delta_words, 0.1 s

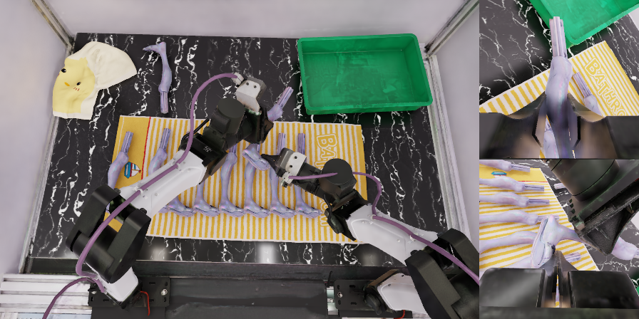R 70 778 257, -85 15 51, 45 -29 84, 0. L 73 784 355, 64 43 64, 77 -35 -54, 26. Camera 911, 1 95 31, 100 -1 0

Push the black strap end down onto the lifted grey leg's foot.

R left 6 up 10 near 4 tipaway 1 ccw 2 tipleft 1 L up 1 away 2 ccw 1 close 26
